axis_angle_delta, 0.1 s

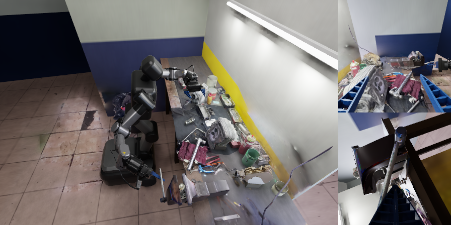R 62 -724 72, 83 -52 -22, -2 36 -93, 0. L 369 -260 312, 3 -100 0, -100 -3 -1, 100. Camera 36 -1163 1060, 10 71 -70, 99 -14 0

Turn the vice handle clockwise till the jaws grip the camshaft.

right position: 0.4 -1.0 2.1; rotation: -0.71 -0.68 0.20 1.3
left position: 0.0 0.0 0.0; gripper: 10.1
